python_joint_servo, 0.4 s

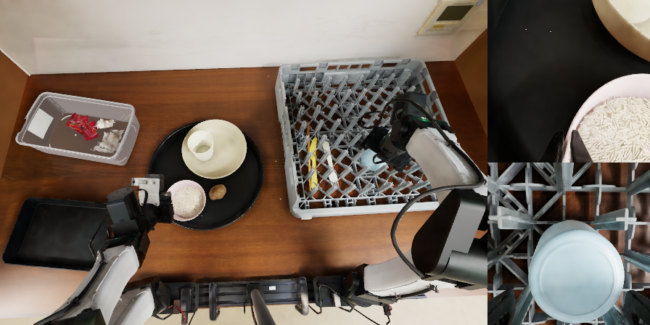R joints -16 101 70 -44 10 27, 355 -378 104, 20 -25 -95, -70 -72 4, 74. L joints 12 69 13 7 18 8, 267 245 49, 66 -20 -72, -11 -98 17, 7. Camera 69 27 794, 37 -1 -93, -4 -100 0
right.servo_j([-0.274, 1.762, 1.218, -0.764, 0.183, 0.471])
right.gripper.move(0.074)
left.servo_j([0.211, 1.207, 0.218, 0.118, 0.320, 0.137])
left.gripper.move(0.007)

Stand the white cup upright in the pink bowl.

right.servo_j([-0.189, 1.665, 1.320, -0.899, 0.170, 0.441])
right.gripper.move(0.073)
left.servo_j([0.319, 0.938, 0.437, -0.374, 0.367, 0.203])
left.gripper.move(0.000)
